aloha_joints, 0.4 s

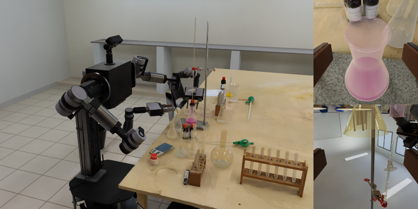R joints -46 102 -8 -100 138 -79 80, 410 90 177, 85 53 0, -53 85 0, 71. L joints 20 48 -26 -99 -108 59 38, 513 256 138, 9 -81 -58, -99 -10 0, 62. Camera 951 -1674 874, -32 88 -34, 94 35 0
[0.345, 0.833, -0.461, -1.721, -1.893, 1.023, 0.666, 0.84, -0.808, 1.777, -0.134, -1.753, 2.407, -1.383, 1.389, 0.96]

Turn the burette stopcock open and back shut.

[0.343, 0.811, -0.476, -1.720, -1.914, 1.043, 0.681, 0.92, -0.808, 1.777, -0.134, -1.753, 2.407, -1.383, 1.389, 0.96]
